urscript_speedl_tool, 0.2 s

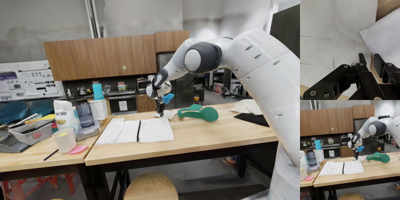R 69 365 872, 9 98 15, -54 17 -82, 22. Camera 411, -2 25 97, 100 9 0

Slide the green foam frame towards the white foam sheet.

speedl(in_tool([0.002, -0.002, -0.021, 0.00, 0.00, 0.00]), a=5)
rq_move(194)
